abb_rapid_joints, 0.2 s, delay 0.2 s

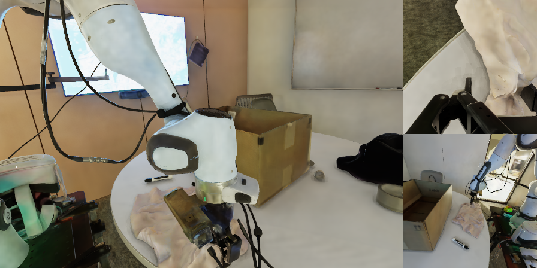R joints -10 29 -15 -132 21 159 -40, 452 -240 33, 0 0 -100, 5 100 0, 61. Camera 242 -544 444, 49 82 -29, 85 -53 -6
MoveAbsJ [-10.5,28.8,-14.7,-132.2,21.0,159.3,-39.9], vmax, fine, tool0;
g_MoveTo 60.7;

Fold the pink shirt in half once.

MoveAbsJ [-11.7,31.1,-13.4,-131.3,22.1,160.8,-40.8], vmax, fine, tool0;
